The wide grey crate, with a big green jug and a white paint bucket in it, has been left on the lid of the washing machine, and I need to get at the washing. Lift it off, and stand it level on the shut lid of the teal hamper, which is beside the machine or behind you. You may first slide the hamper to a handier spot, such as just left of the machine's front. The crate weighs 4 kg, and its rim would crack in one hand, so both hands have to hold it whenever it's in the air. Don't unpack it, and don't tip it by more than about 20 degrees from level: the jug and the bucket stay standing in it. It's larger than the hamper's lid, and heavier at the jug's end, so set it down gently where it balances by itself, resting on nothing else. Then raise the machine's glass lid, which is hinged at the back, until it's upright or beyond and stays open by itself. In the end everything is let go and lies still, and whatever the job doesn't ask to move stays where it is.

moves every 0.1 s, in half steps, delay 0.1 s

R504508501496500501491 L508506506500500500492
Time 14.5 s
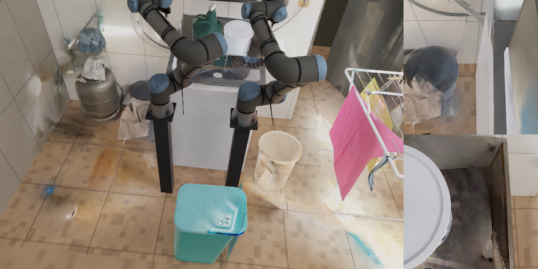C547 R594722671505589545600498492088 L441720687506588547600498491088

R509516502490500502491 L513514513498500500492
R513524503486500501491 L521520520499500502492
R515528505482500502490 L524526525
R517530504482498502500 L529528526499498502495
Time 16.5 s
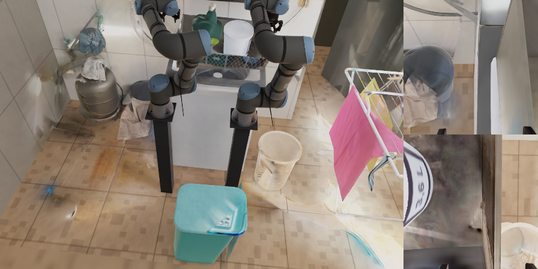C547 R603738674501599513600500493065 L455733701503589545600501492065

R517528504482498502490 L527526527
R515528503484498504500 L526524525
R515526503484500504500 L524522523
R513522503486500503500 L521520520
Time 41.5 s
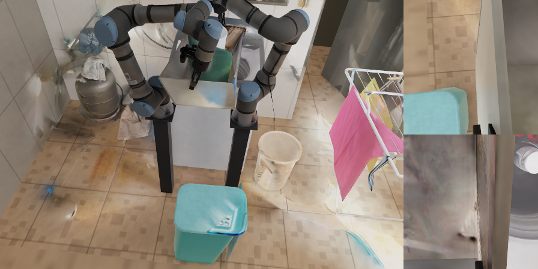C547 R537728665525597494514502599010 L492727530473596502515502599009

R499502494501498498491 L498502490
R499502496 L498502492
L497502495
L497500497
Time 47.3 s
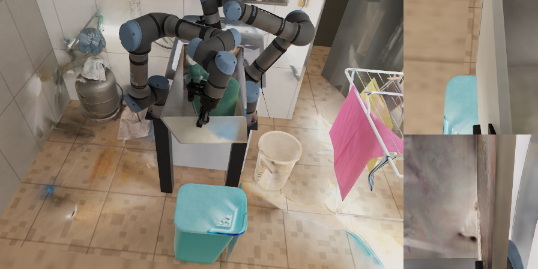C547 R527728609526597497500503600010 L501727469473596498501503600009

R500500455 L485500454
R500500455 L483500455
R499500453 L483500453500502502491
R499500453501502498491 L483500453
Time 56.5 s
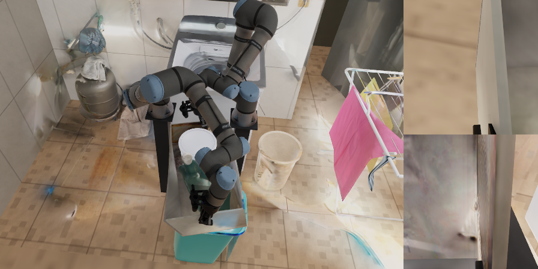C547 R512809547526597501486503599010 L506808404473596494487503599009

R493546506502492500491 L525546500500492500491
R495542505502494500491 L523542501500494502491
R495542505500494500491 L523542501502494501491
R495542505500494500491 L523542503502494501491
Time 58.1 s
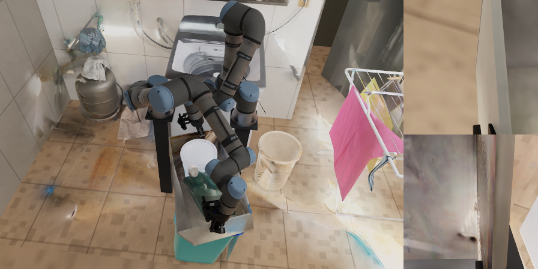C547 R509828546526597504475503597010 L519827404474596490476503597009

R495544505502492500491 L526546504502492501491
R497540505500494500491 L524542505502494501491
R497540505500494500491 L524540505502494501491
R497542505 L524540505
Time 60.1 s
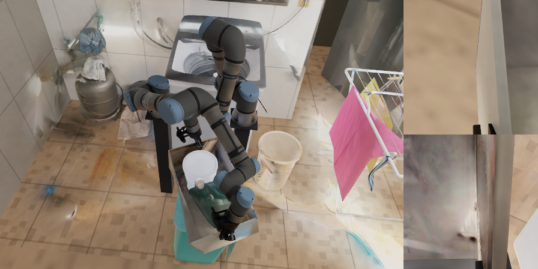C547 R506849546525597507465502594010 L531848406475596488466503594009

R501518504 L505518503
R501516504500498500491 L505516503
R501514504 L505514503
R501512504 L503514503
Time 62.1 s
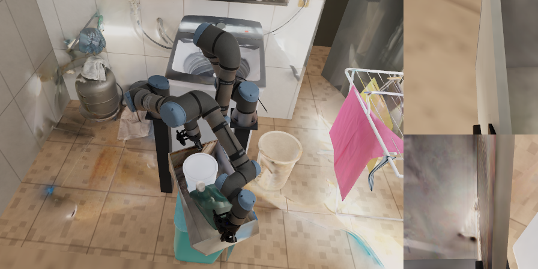C547 R506855546525597507463503593010 L533854406475596488465503593009

R501502504
R503502503
hold
R501502504 L500502500
R501504504500500502491 L500504500500498502491
R501506504 L500506500
R501506504 L500504500
R501506504 L500504500
R501506504500500502491 L500504500499498504491
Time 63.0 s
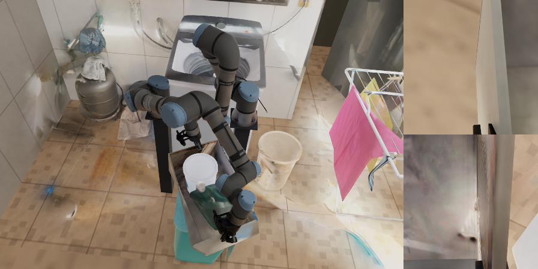C547 R506856546524597507463502593010 L533855406475596488464502593009

R501506504 L500506500
R503506503 L500504500
R503506503500500502491 L500504500
R503506503 L500506500
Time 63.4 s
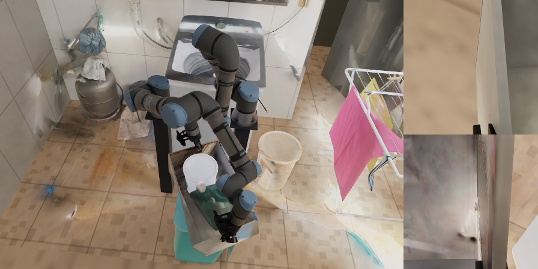C547 R506856546524597507463502593010 L534855406474596488463502593009

R501508504501500504491 L500506502
R501506504 L500504502
R501506504 L500506500
R500506502 L500506500
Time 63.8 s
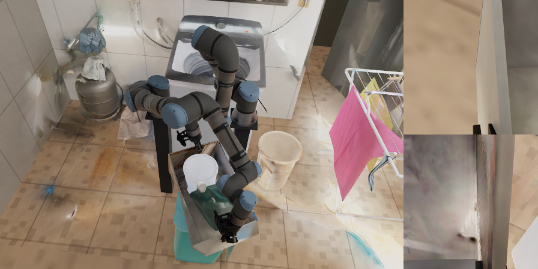C547 R506857546522597507463502593010 L534856406474596487463502593009

R502508501 L500506500
R502508501 L500508500
R502508501 L500508500
R502508501 L500508500
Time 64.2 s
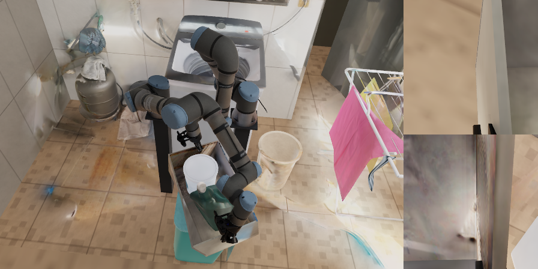C547 R506858546522597507462502593010 L534857406474596487463502593009

R502508501 L500508500
R500508502 L500508500
R500508502 L500508500
R500508502 L500508500
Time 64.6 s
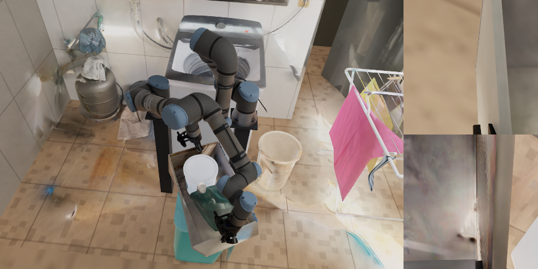C547 R506859546522597507462501593010 L534858406474596487463502593009

R500508502 L500508500
R500508502 L500508500
R500508502 L500508500
R500508502 L500508498
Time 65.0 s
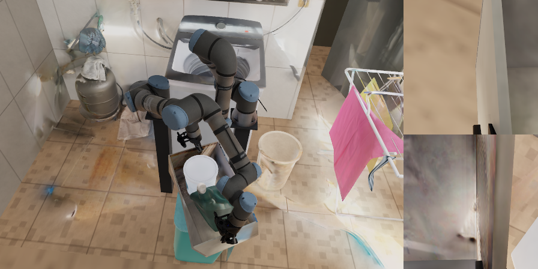C547 R506860546522597507462501593010 L534859406474596487463502593009

R500508502 L498508499
R500508502 L498508499
R500508502 L498508499
R500508502 L498508500
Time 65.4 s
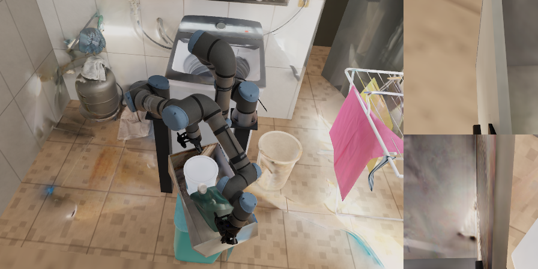C547 R506861546522597507462501593010 L534860406474596487463502593009

R500510502 L498508500
R500510502 L498510500
R500500500 L500500500
R500500500
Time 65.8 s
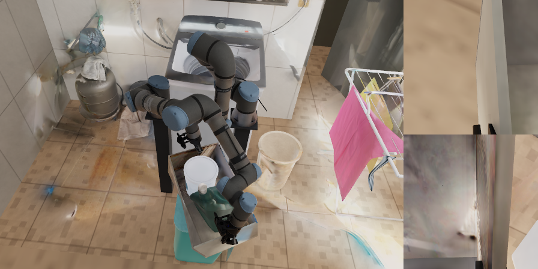C547 R505861546522597507462502593010 L534860406474596487463502593009

R500498500 L499500502
hold
hold
hold
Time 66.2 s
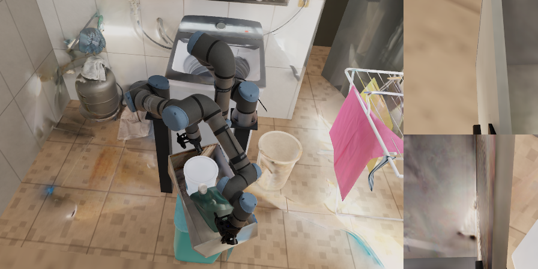C547 R505861546522597507462501593010 L534860406474596487463502593009

hold
R500502502 L499502502
R500502500500500500524 L499502502500500500524
R500502500500500500524 L499502502500500500524
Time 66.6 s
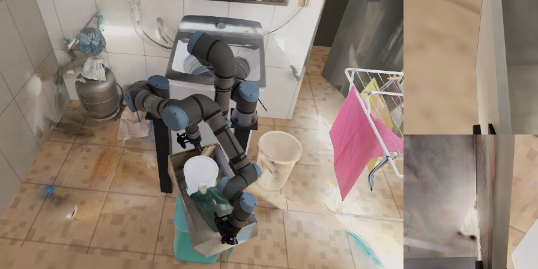C547 R505861546522597507463501593010 L534860406474596487463502593009

R500502500500500500524 L499502502500500500524
R500502502500500500524 L499502502500500500524
R502502501500500500517 L497502505500500500522
L497504505502500501507
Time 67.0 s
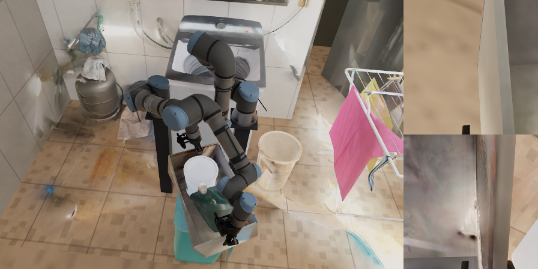C547 R505861546522597507463501593033 L534860406474596487463503593030

L497502505
L497502503
hold
hold
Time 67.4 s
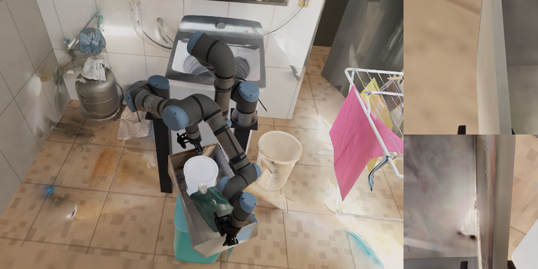C547 R505862546522597507463501593034 L534860406474596487463502593034

hold
hold
hold
R498478499500500500506 L500482500500500500506
R496456501500500500506 L500460500500500500506
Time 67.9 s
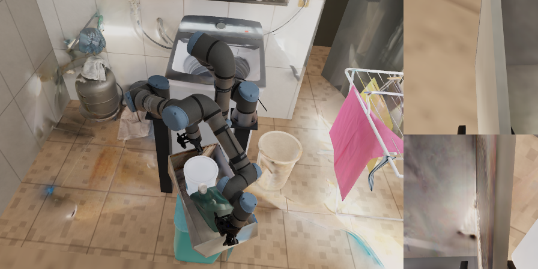C547 R506862546522597507463501593034 L534860406473596488463502593034

R492424502500500500511 L501428498500500500506
R487400507498500500511 L504398491498500499506
R476378520493510497506 L506374482
R468364530488522493505 L508358473
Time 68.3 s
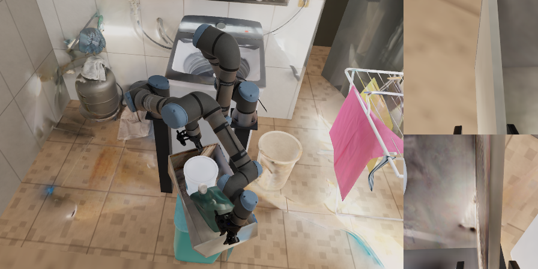C547 R505854546522597507463501593041 L534853406473596488463502593040

R471382533488524491500 L509384475498500500513
R477404534488524491500 L506414482500500500513
R485426532490520492500 L504446489500500500513
R491442531490518494500 L503466493500500500513
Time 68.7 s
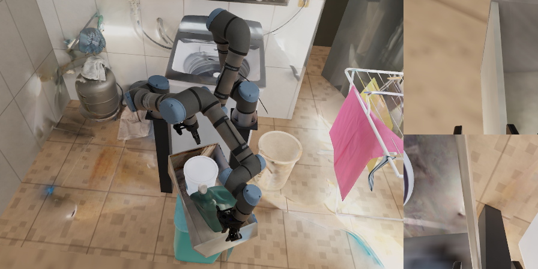C547 R502840550526597501471507595044 L535840404473596487463502593042

R494450528491516496500 L501478496500500500508
R494456528491516496500 L501484496
R496458528491516496500 L501486496
R497466521493512496500 L501488496
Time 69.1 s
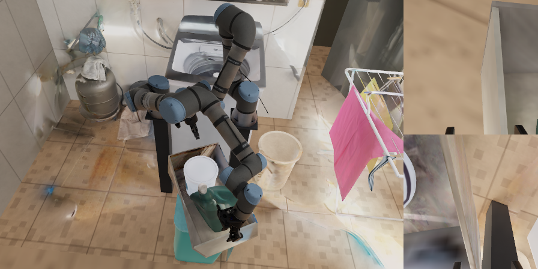C547 R501834554528596496478511597044 L535838403473596488463501593053

R501466522493512496500 L501490498498500499518
R505468523493512496500 L501492498498500499518
R510466524493514496500 L501492498498500499518
R514464525493514496500 L500494498500500498518
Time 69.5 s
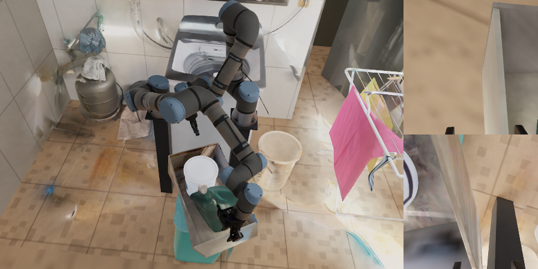C547 R501830557529595491484514598044 L535837403473596488463502593056

R517464527493514496500 L500496500500500500511
R519464528493514496500
R519464528492516494500
R516470523493512496500
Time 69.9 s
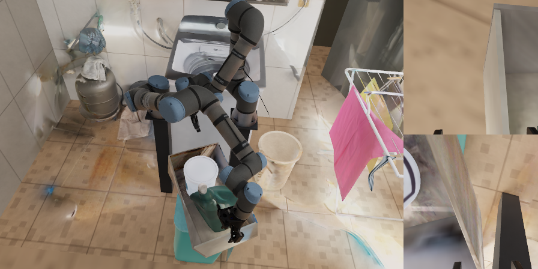C547 R503825560530594487490517598044 L535836403474596487463502593071

R518470523493512496500 L500502500500500500517
R520470522493512496500 L500502500500500500517
R522468524493514496500 L500502500500500500517
R524468525493514496500 L500502500500500500517
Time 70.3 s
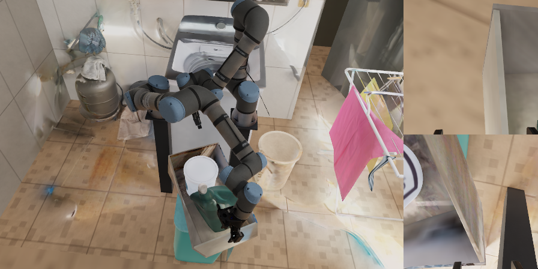C547 R505822563531593482495520598044 L535836403474596487463502593074

R524466525493516496500 L500502500500500500511
R526466525492516494500
R526466525492516494500
R521472520495512495500
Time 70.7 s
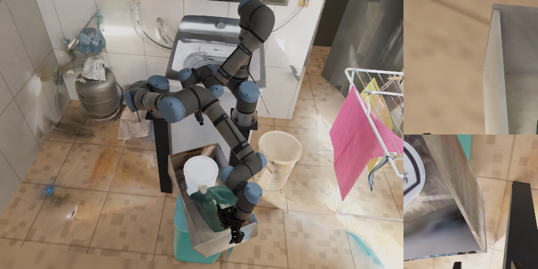C547 R508818566532592478502523597044 L535836403474596487463502593087

R523472519495512495500
R523472521493512496500
R525470521493512496500
R528468522493514496500
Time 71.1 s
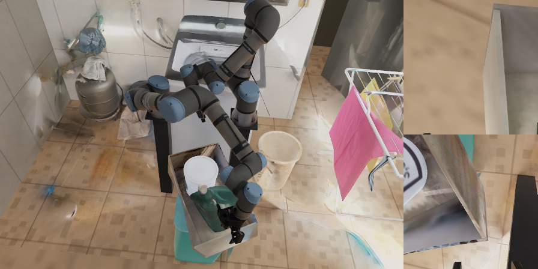C547 R511814568533591474508525596044 L535836403474596487463502593087

R528468524493514496500
R528466524493514496500
R528466524493516496500
R525472519493512496500
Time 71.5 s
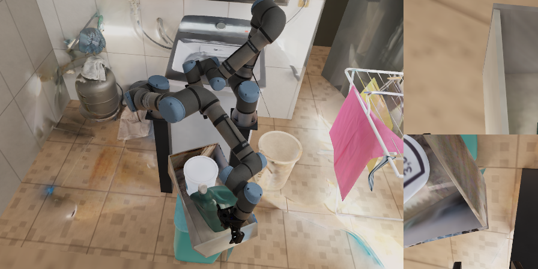C547 R514810571533589469514528595044 L535836403474596487463502593087

R525472519493512496500
R525472519493512496500
R525470521493514496500
R527468520493514496500
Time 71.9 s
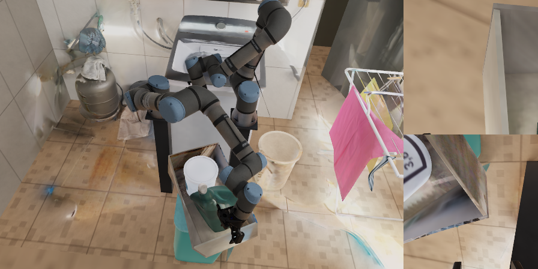C547 R517807573533588465519530593044 L535836403474596487463502593087

R527468520493516496500
R528466522493516496500
R528466522493516496500
R523472517493512496500
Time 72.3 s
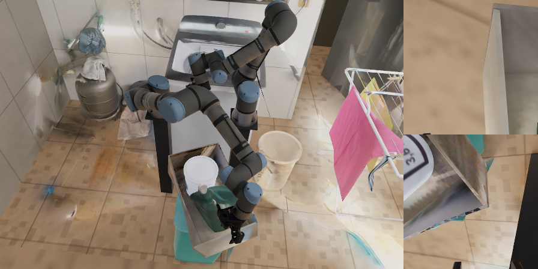C547 R521804576533586460526532591044 L535836403474596487463502593087

R523472517493512496500
R523472517493512496500
R525470519493512496500
R527468520493514496500
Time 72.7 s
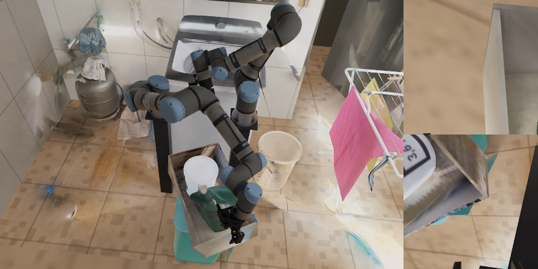C547 R524800578532584456532534589044 L535836403474596487463502593087

R528466522493514496500
R530466522493516496500
R530466522493516496500
R523472519493512497500
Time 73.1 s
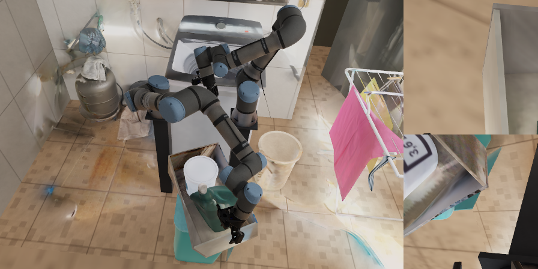C547 R527797581532582452537536586044 L535836403474596487463502593087

R523472519493512497500
R523472519493512497500
R525470519493514496500
R527468520493514496500
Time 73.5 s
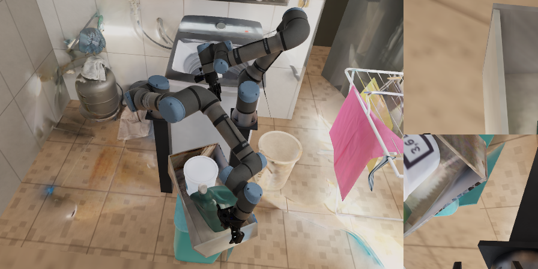C547 R531793583530580448543537582044 L535836403474596487463502593087

R529466520493514496500
R530466522493514496500
R530466522493516496500
R525472519493512496500
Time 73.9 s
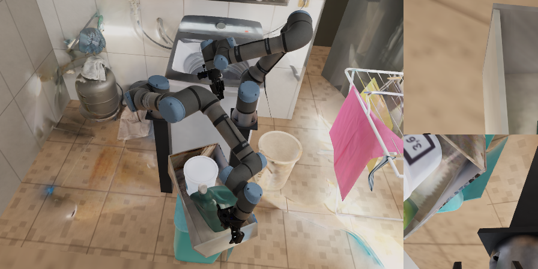C547 R534790586529578444548539579044 L535836403474596487463502593087

R524472517493512496500
R525470519493512496500
R525470519493514496500
R527468520493514496500
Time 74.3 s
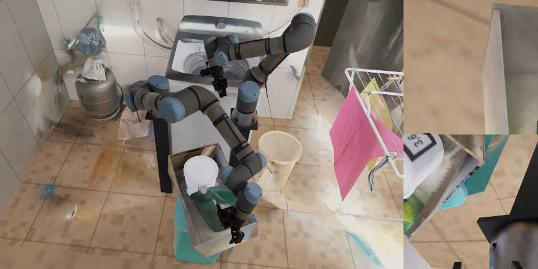C547 R537786588528576440553540575044 L535836403474596487463502593087

R528466522493516496500
R530466522493516496500
R530466522493516496500
R525472519495512497500
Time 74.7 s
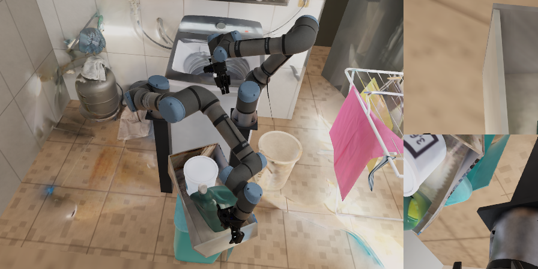C547 R541783590525573436559541570044 L535836403474596487463502593087

R525472519493512497500
R525472519493512497500
R527470520493514496500
R530470522493514496500
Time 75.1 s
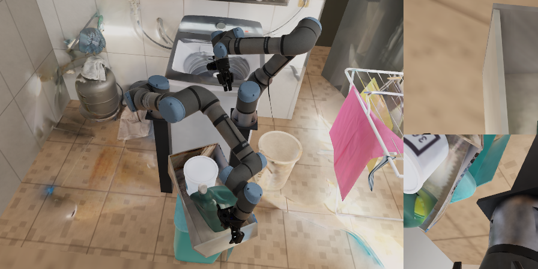C547 R544779592523571433563542566044 L535836403474596487463502593087

R530468522493514496500
R530468524493514496500
R530468524493514496500
R525472519495512495500
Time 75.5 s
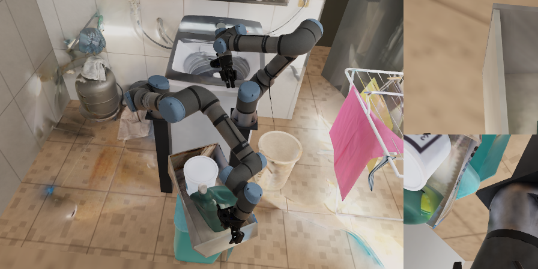C547 R548776595520568430568542560044 L535836403474596487463502593087

R525472519495512495500
R525472519495512495500
R527470520493514496500
R530470522493514496500
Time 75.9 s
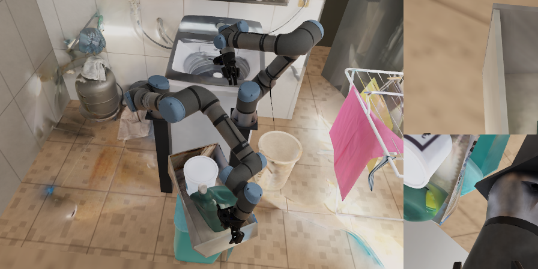C547 R551772597518566427572542556044 L535836403474596487463502593087

R530468522493514496500
R530468522493514496500
R530468524493516496500
R525472519495512497500
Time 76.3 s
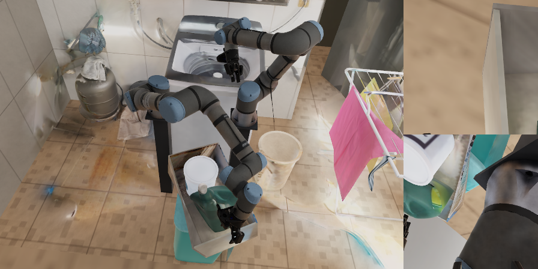C547 R554769600515563424576542550044 L535836403474596487463502593087

R527472518495512497500
R527472518495512495500
R529470520493514496500
R530470522493514496500
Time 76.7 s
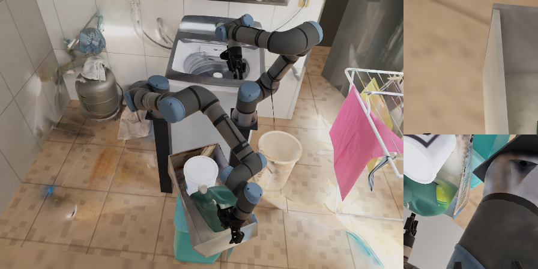C547 R557765602512561422579542545044 L535836403474596487463502593087

R530470522493514496500
R530470522493514496500
R527470520493514496500
R525472519495512495500
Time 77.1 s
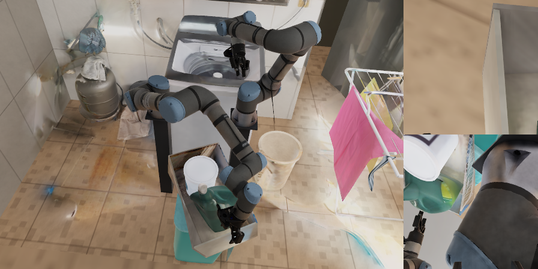C547 R561762605508559419582541539044 L535836403474596487463502593087

R523474519495512497500
R523478517495510497500
R520480516495510497500
R518482514495508497500
